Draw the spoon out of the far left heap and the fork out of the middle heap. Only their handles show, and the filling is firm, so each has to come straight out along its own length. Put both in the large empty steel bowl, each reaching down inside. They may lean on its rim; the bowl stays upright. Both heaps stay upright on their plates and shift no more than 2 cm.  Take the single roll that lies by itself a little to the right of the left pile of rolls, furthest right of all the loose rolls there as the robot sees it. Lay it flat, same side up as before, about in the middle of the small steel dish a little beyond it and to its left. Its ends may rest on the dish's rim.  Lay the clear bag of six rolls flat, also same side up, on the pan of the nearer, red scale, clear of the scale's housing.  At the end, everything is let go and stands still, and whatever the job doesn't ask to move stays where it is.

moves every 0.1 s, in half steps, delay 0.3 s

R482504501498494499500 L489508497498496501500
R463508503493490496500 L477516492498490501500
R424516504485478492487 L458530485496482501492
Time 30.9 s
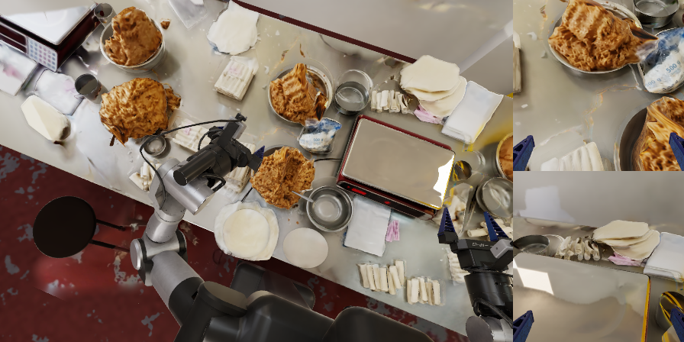C578 R644681263510524597600499490104e619694143 L497686317550559563580497440104e435687236

R393520507481468491486 L446540481494478502492
R377524508478464490481 L432554476490472503487
R371524507476462489488 L423560473490466503491
R367524509476460489483 L422564469490466503487
R369524508478460488488 L424566469490466503491
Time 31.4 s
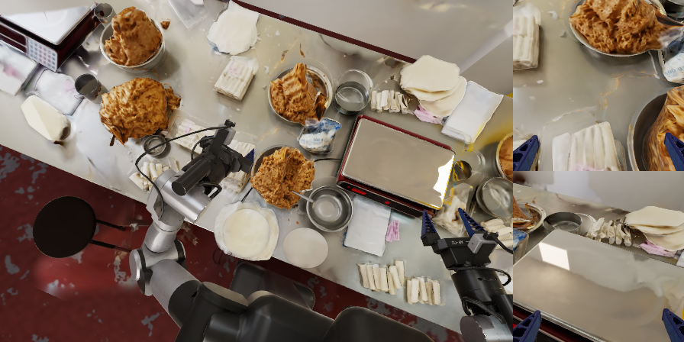C578 R627685264494535593599494508089e624691145 L487693315540562568588496452095e434690228

R371526507475462487483 L422568471490466503487e500512431
R371526507475462487488 L425568472490466503491e504510436
R371528509478460488483 L426572470489466503487
R373534509476460489488 L431572471490466501490
R376538512476460489483 L431574473490466501486
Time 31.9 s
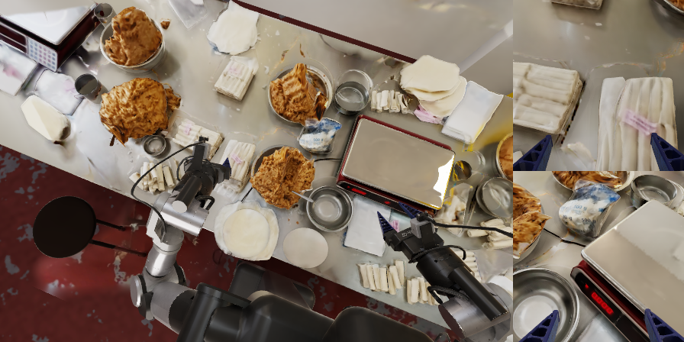C578 R593693266470557576590490543063e634684165 L467710308515568571598496483074e435695211

R379540513476460489489 L431578473489466503491
R393546513476464489486 L441572476490470503489
R405550516478466488491 L452566479492474500493
R438544515483476493493 L466546485494480500494
R464534511488484495500e476482538 L478532490496486499500
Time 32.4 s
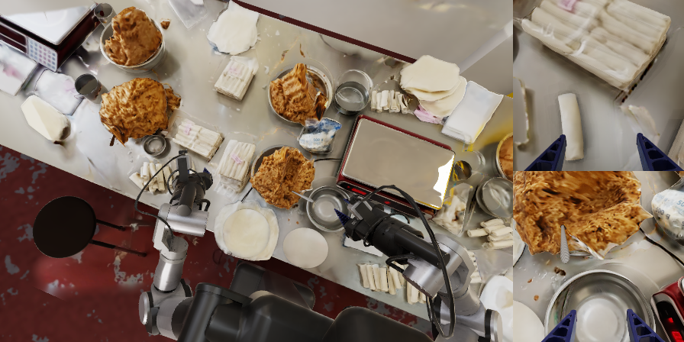C578 R561702269454575548567495574038e630679196 L448728301491574566599499514054e439699199

R485518507493494498500e495486518 L491516497
R497506503 L499506498
hold
hold
hold
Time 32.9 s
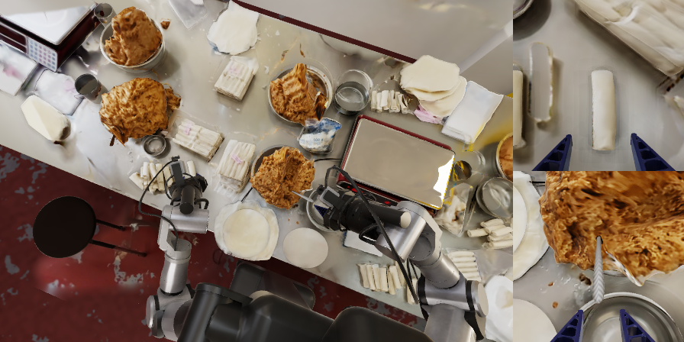C578 R549710271452582531554500584029e622676210 L441737298483577561596499527046e443701196

hold
R494508502 L500508506500500500493
R489516503 L501518510500500500493
R481530506 L499534519500500500492
R476540509500502500500 L495542526
R480534508 L494536523
R485524505 L495526518
R493516504 L498516513
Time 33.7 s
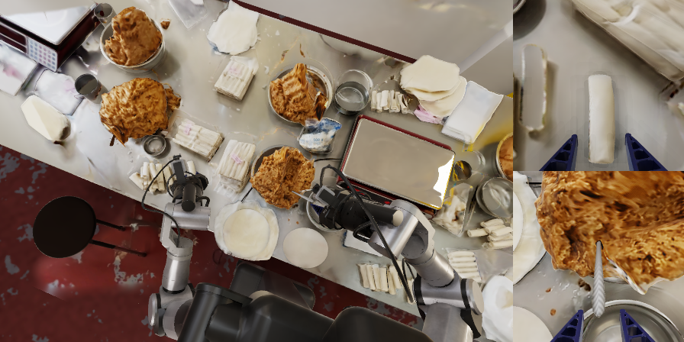C578 R546714273452582532555500584029e620678210 L441742301483577562596499528037e444702197

R494512502 L498508509
R497508503500500500471 L498504507501500502475
R496506501500500500471 L497504505501500502475
R498504501500500500485 L501504502500500500486e490494503
R498502501500500500490 L501502502499500498494e490494503
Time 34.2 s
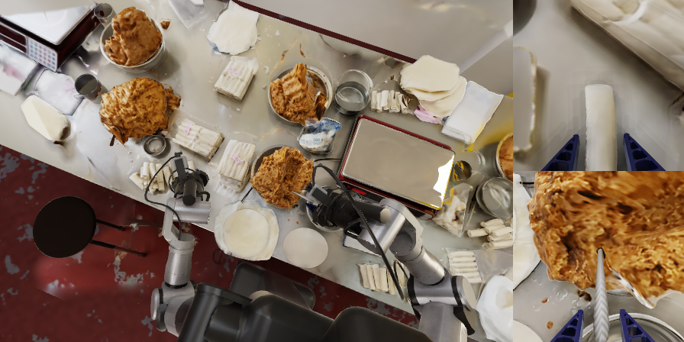C578 R544719274452582532555500583022e617680210 L440747305483577562596499528030e445703200

R498502499500500500490 L500502500498500501494
R498502499500500500490 L499502498498500501494
hold
hold
hold
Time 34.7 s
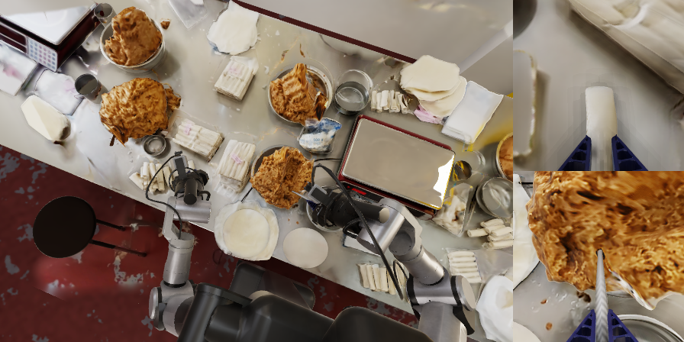C578 R544719274452582532555500583011e617680210 L440747305482577562596500528017e444702200

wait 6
R508494491 L500490500500496500490
R517486487 L498478501500490500490
R534474480 L492454509502482499504
R544466474 L489434518504476501500
R548462471 L474426531504472501490
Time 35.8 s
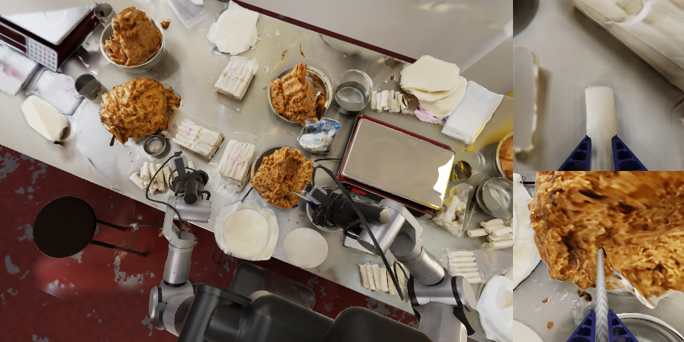C578 R544719273452582532555500583011e618680209 L440746305481578560595500530017e444702202

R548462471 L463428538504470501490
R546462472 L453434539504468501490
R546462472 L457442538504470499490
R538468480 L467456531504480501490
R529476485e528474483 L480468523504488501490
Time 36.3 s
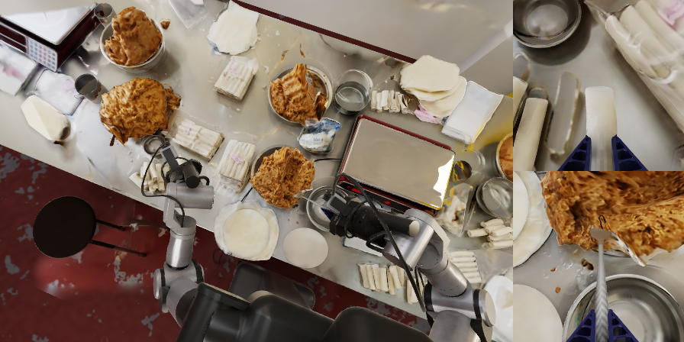C578 R555710266452582532555500584011e626677204 L433732309466578553585501553017e446702215

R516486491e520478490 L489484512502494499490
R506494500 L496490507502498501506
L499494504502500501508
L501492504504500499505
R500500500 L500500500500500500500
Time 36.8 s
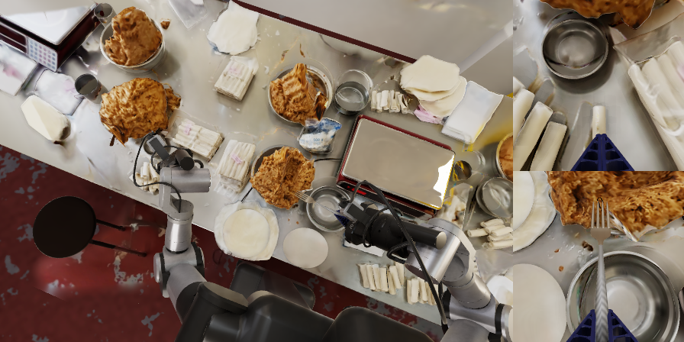C578 R562705262452582532555500583011e633672200 L427725313459577549577501564004e446700225

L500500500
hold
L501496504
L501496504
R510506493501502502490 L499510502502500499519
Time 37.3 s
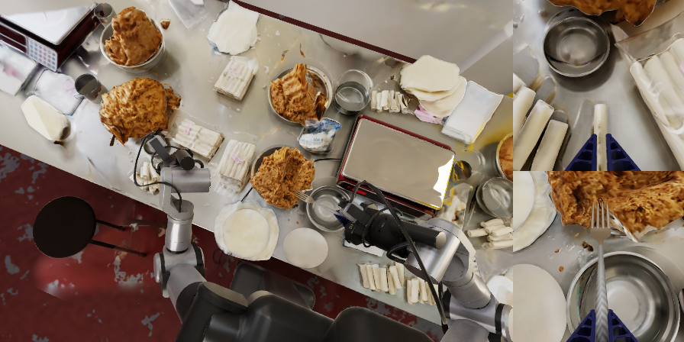C578 R562705262452582532555500583011e633672200 L427726313459578548577501564009e446700225

R521510485503506503490 L498526501504500499519
R543522470504512507490 L496556495502500499511
R558530457507518508490 L496576493502500499500
R567546451507520508490 L496574493
R564554448507520510490 L498560494
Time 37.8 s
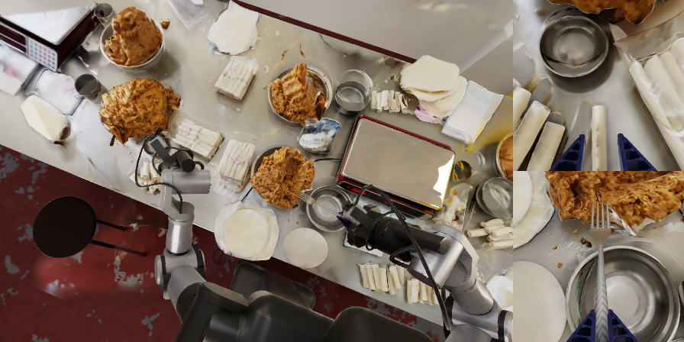C578 R565706260451580535558500582011e635673193 L426729313460577550577500564027e446701223

R553568453507520510490 L499544498
R538576459507518510490 L499538498
R520574469502514508490 L496516495
R508570479502510506490 L493500492
R499550490501504504490 L491490492
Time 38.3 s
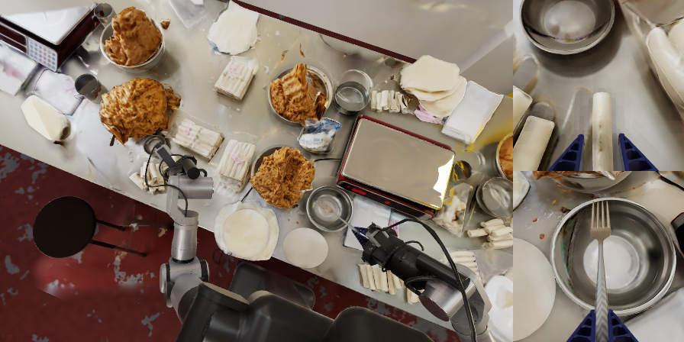C578 R580719249452572550571499571011e639678160 L426745313460577550577499564028e449704216

R498538494 L489490493
R500518500498502501520 L487490491
R499512498498502501520 L486490489
R500506500500500500515 L490494495
L496496499
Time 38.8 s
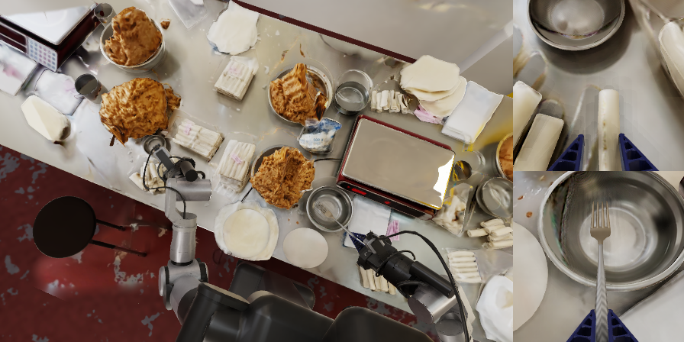C578 R581732246453570554575500567012e634682148 L424745311460577550577499564028e448704215

hold
hold
L506500505
L512500507501500502500
L512508507
L509516503
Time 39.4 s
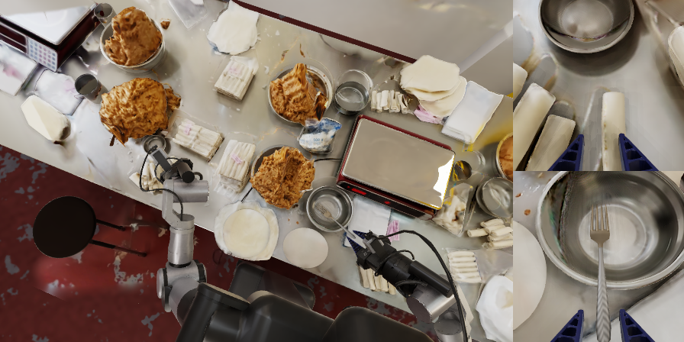C578 R581733246453570554575500566029e633683148 L423744310460577550577499564028e447704214

L502516501
L502512501
L498504499
L494498493
L491494492
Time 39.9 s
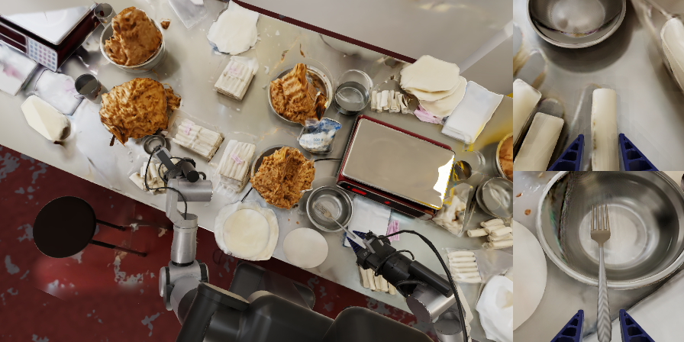C578 R581733246453570553575500566029e633683148 L424746311459576550577500564028e449704214

L489490493
L493494496
L498496499
hold
hold
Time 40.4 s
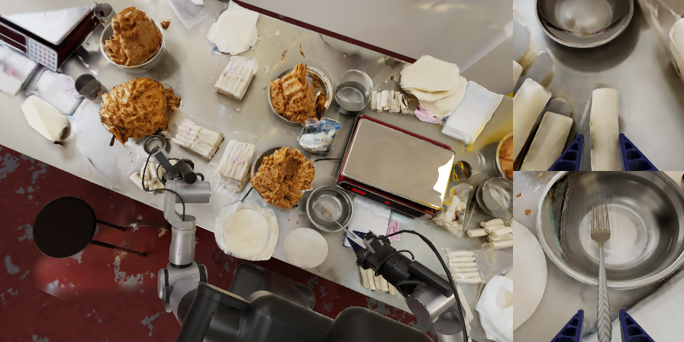C578 R581733246453570553575500566029e633683148 L423746310459577550577500564029e448704213

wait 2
L503504503
L506508507
L510500512
L512492511
L514486512
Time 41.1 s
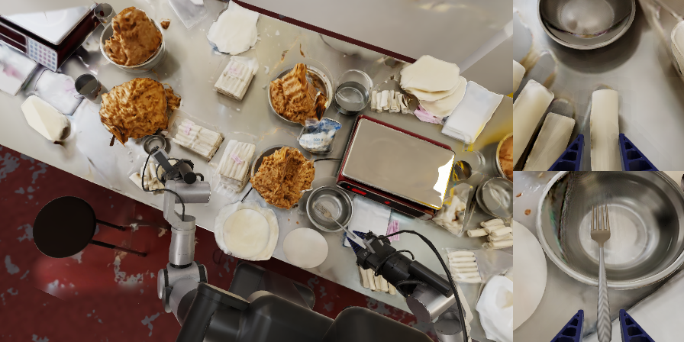C578 R581733246453570553575500566029e633683148 L423746310459576550577500564029e448704213

L519486515
L520488519
L523492520
L522498518
L523500520
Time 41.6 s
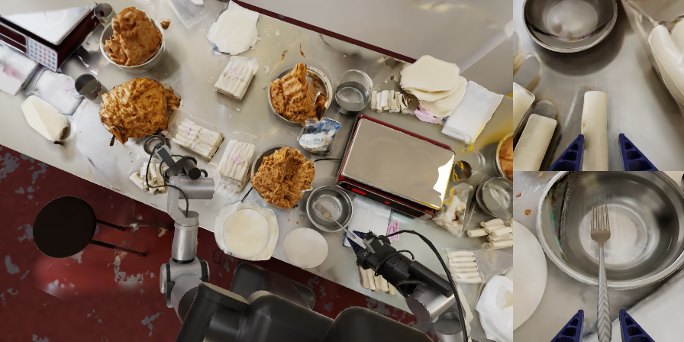C578 R581733246453570553575500566029e633683148 L426744312459577550577500564029e449704216

L514502512
L507502504
hold
hold
L499498498
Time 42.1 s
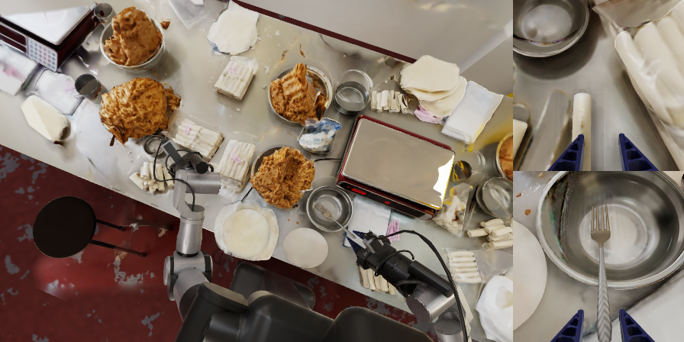C578 R581733246453570553575500566029e633683148 L431743316459576550577500564029e451704221

L499492496
L492494494500500500512
L487498491500500500512
L489510493500500500507
L493518498
L498524499
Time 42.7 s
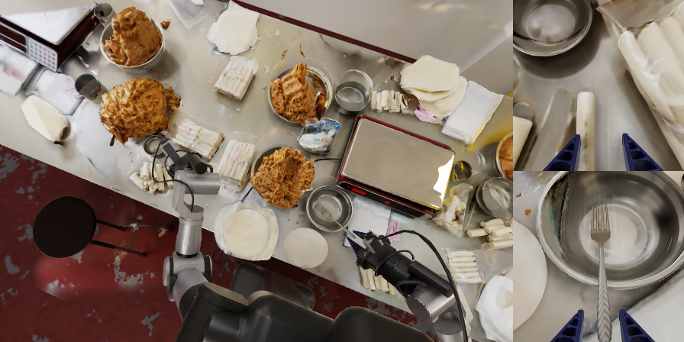C578 R581733246453570553575500566029e633683148 L430742315459577550577500564037e451704220

L502524499
L506512505
L508502506
L512494511
L512492511
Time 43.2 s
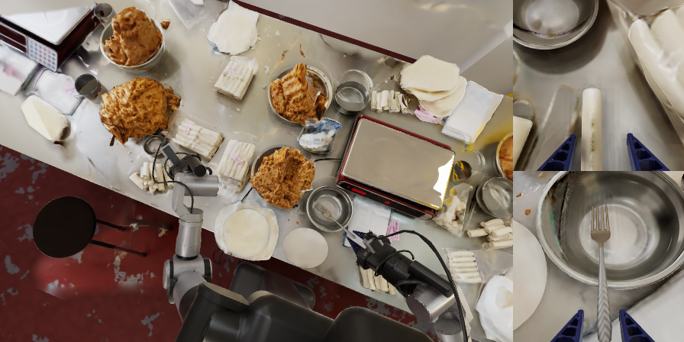C578 R581733246453570553575500566029e633683148 L429747315459577550577500564041e451705219

L512490511
L512490511
L508494506
L503498503
hold
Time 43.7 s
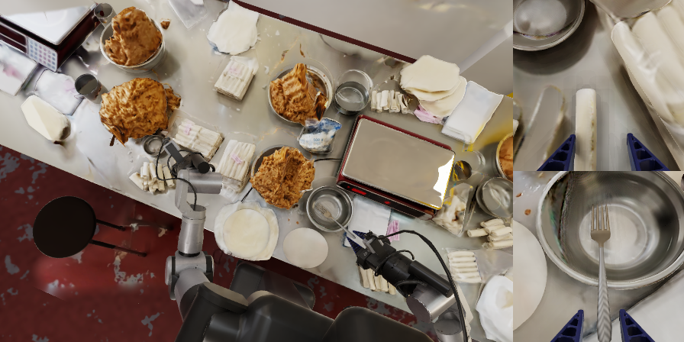C578 R581733246453570553575500566029e633683148 L432745317459577550577500564041e452705221

hold
L495502497
L489504493
L489510493500500500491
L495512497502500499491
L502506501500500500495
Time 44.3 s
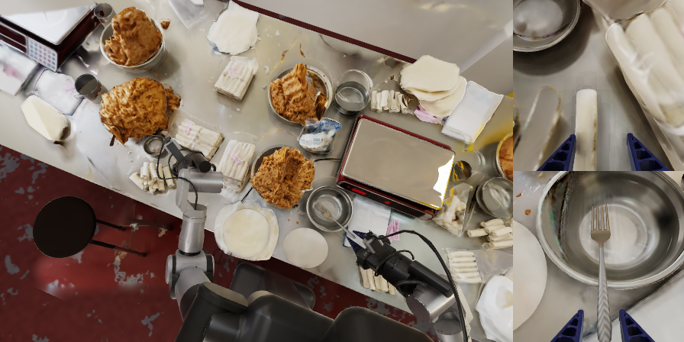C578 R581733246453570553575500566029e633683148 L432745317459577550577500564041e453705221

L505498503
L508490506
L506490507
L507490508
L509492508
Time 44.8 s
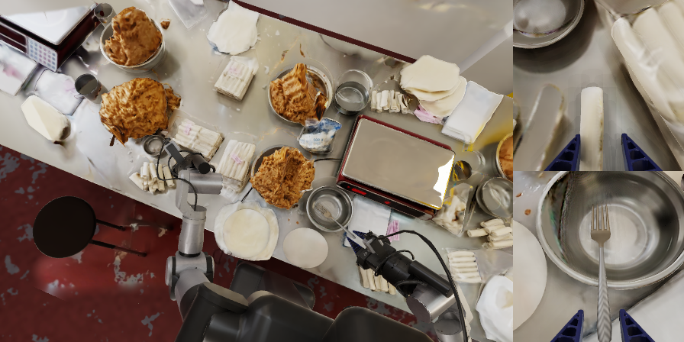C578 R581733246453570553575500566029e633683148 L432746317459577550577500564032e453705221

L506496505
L501498504
hold
hold
L498504499
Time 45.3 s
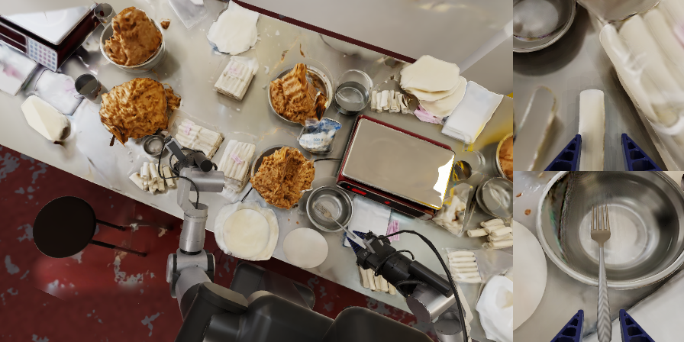C578 R581733246453570553575500566029e633683148 L433745318459576550577500564032e453705222

L494510495
L494514495
L499514498
L502508501
L502504501
L503496503
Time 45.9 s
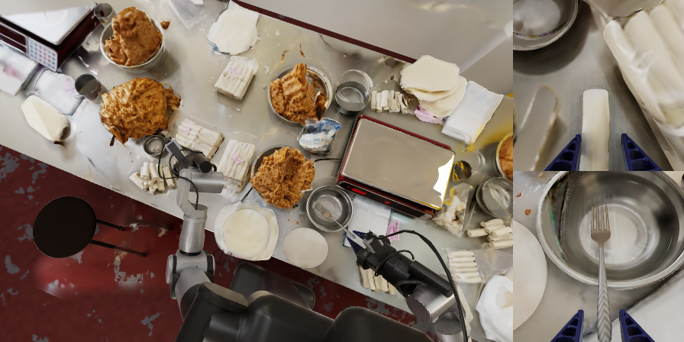C578 R581733246453570553575500566029e633683148 L432746318459576550577500564032e453705221

L506492505
L506492507
L506492507
L503494503
hold
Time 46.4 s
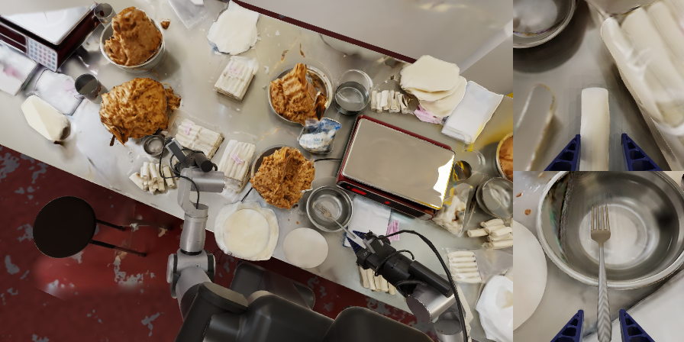C578 R581733246453570553575500566029e633683148 L433746318459577550577500564032e453705222

hold
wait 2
L499504496500502500500
L496508493500504500500
L496510493500504500478
L497506497500502500478
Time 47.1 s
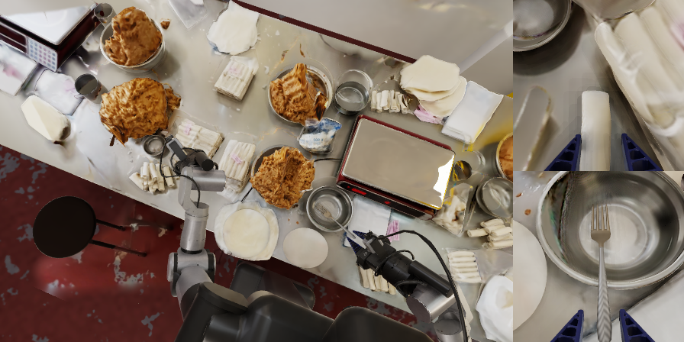C578 R581733246453570553575500566029e633683148 L434745319459576550577500563032e454705223

L500504500500500500488
L500504500500500500494
L499504498500500500494
L501504498500500500494
L501504498
